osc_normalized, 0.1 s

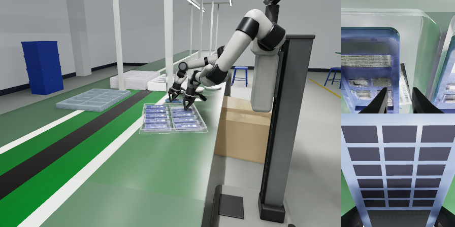R 551 -308 28, 31 -3 -95, 9 100 0, 54. L 410 -105 37, 25 9 -97, -33 94 0, 20. Camera 130 1278 477, 25 -91 -32, -96 -26 0

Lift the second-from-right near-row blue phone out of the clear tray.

[0.001, 0.002, -0.006, 0.000, 0.003, 0.003, 0.69, 0.003, -0.003, -0.006, 0.000, 0.000, 0.000, 0.55]
